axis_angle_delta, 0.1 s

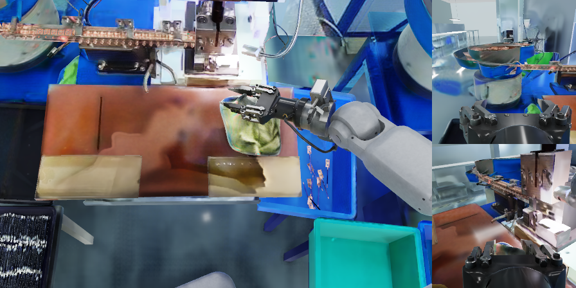R 542 -311 79, 68 64 -36, 66 -75 -8, 44. L 534 307 158, 92 -29 -26, -31 -95 -1, 88. Camera 146 -63 866, 34 -20 -92, -37 -93 7

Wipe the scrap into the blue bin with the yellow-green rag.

right position: 0.1 0.3 -0.1; rotation: -0.54 0.84 0.03 0.6; gripper: 3.8
